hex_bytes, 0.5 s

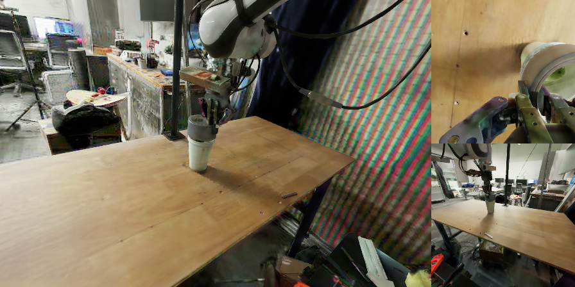R 20 251 600, -3 100 1, -78 -3 63, 11. Camera 411, 5 45 89, 99 -11 0

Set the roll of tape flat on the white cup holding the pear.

7FD80480C7FF7F280AF31
